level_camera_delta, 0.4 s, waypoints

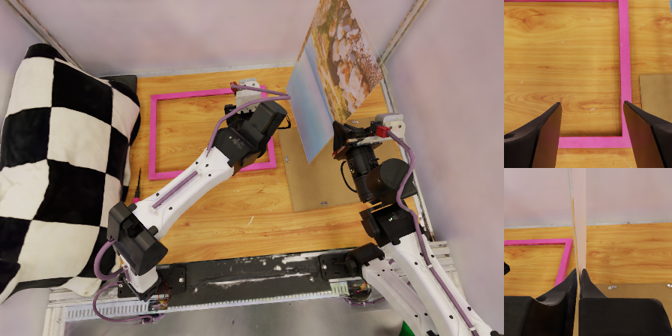R 204 550 293, -20 0 98, 97 15 19, 3. L -18 650 353, -10 57 82, 99 -2 13, 60. Camera 844, -1 95 32, 100 1 0

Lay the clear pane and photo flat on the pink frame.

R431502475505510450497 L405452457496507503500
